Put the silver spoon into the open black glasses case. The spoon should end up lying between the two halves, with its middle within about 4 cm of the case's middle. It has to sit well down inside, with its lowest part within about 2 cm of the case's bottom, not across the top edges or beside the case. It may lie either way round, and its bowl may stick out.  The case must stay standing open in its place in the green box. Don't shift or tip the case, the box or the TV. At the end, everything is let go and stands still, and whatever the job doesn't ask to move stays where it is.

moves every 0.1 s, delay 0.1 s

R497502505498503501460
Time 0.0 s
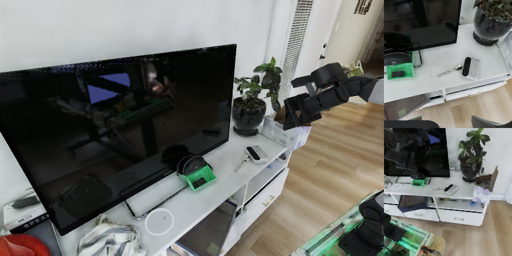C531 R591595405466569564587499549075

R493503509495505501460
R483510523489513502470
R475520533484519502491
R467538542478528502509
R464552545475534502500
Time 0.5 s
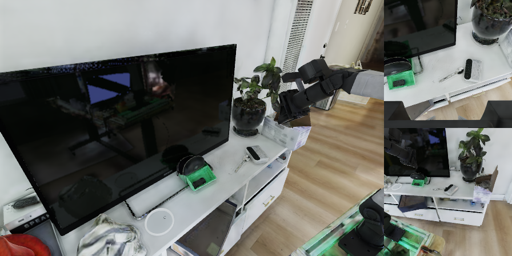C531 R584595415470572562592505539030

R464564543476538501500
R466570539478540499500
R470575530482539497500
R472578527484539496500
R478583520488537495500
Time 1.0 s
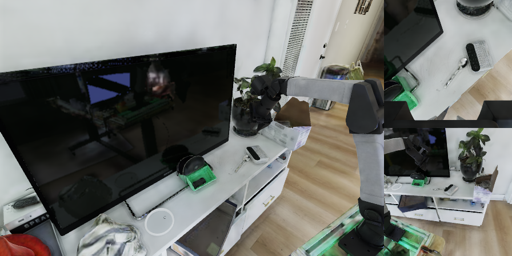C531 R565619435492586550599511497030

R482587517490537493500
R489585509492533492500
R492581505494531492500
R498568499496525492500
R502556497497521492500
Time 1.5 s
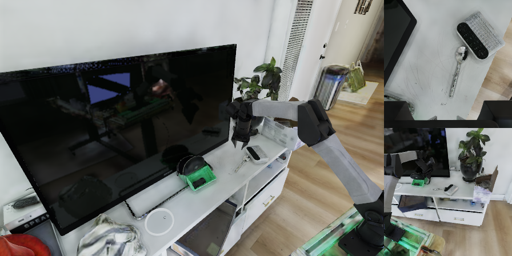C531 R555650443514591540591504459030

R505540496498516493500
R506529496499512494500
R508519494499508495500
R508515493498505496500
R508514493498503496500
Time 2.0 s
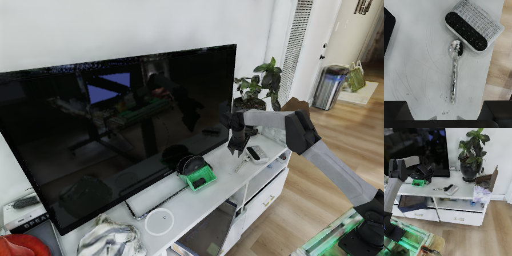C531 R554661444522590538584502446030

R508514493497502496500
R507514492497501495500
R507513493497501496500
R507513492497501496500
R506513493497501496500
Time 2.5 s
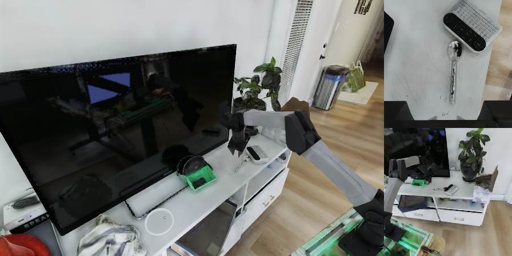C531 R554661444524589538583501444030

R505511494497500497500
R502507496
hold
R499496501
R498496502
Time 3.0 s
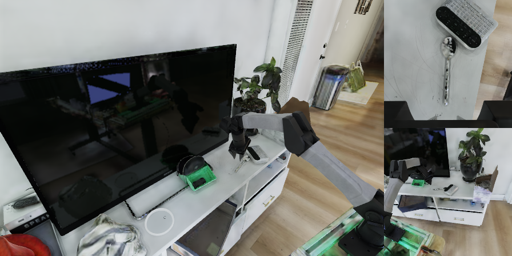C531 R556665442527590535583497444030

R498496502
R498496502
R498496502
R498496502
R498496502
R498496502
R498496502
R500502503501501501500
R501507505
R503520508501503501500
R505532511501504501500
R505545510500504500500
R507552509499505500500
R507549508500504500500
R506541507500504500500
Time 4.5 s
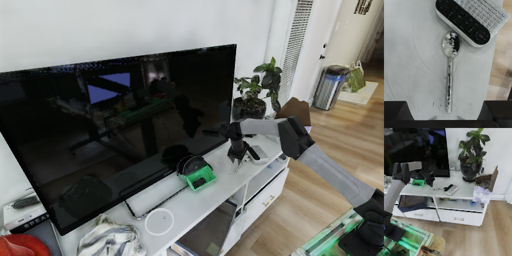C531 R556676444528590534582496443030

R503530507502503501500
R501526507502503501500
R502521505502502501500
R504519504
R505516502
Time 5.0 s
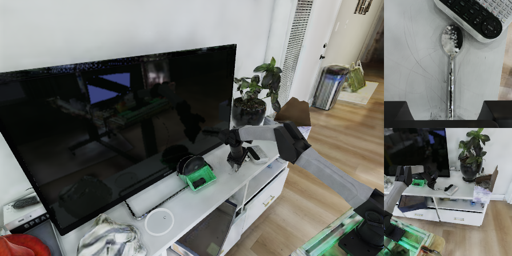C531 R556684445528590535581497442030

R506515501
R507516499
R508516498
R508515498
R508513498
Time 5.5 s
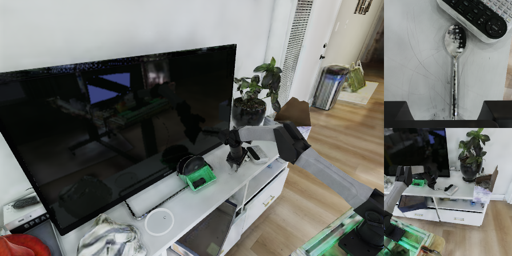C531 R555685446527590536581499442030

R507509498
R505506499
R505505499
R504506499
R505506499
R505506499
R505506499
R505506499
R505506499
R505506499
R504505499
R502503499500501500471
R500501500500500500471
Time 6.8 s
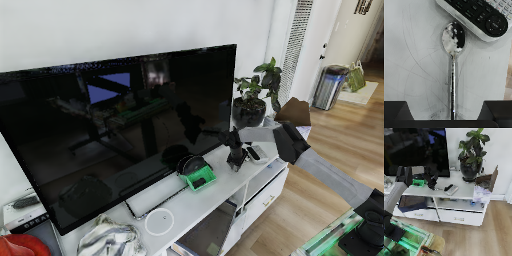C531 R556686446527590535581499441023

R501501498499500499485
R501500497499499500495
R501499497
R501498497
R499493499
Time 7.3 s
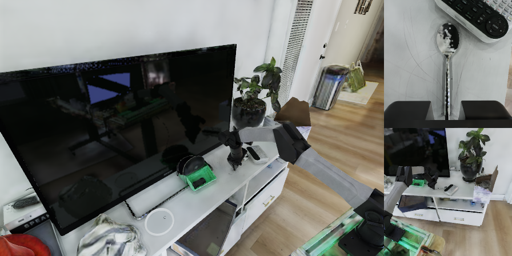C531 R556686446527589536581500441005

R497487501500499501496
R491470506503500504496
R485454511506500506496
R474431514508501512496
R463408516511502518496
R447393513512503526496
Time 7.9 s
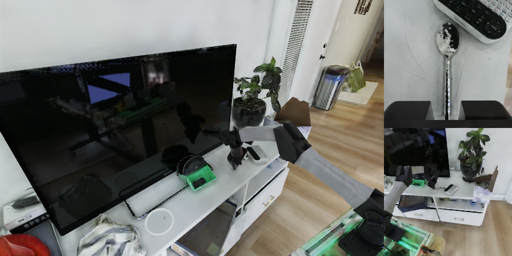C531 R555683447526589537580502440005

R436387509513504531496
R428398497508505535496
R422413485504505537496
R419425476499504539496
R418426473497504540496
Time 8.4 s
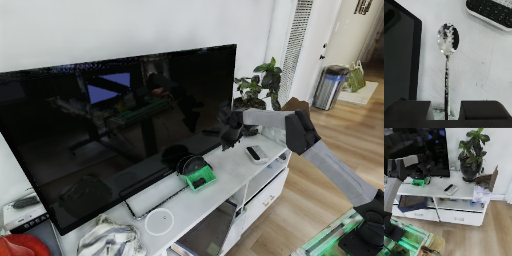C531 R536655449500589545568533435005

R418421472495504542496
R418415471494504543496
R420412469493503543496
R421412467492502542496
R427418466492499538496
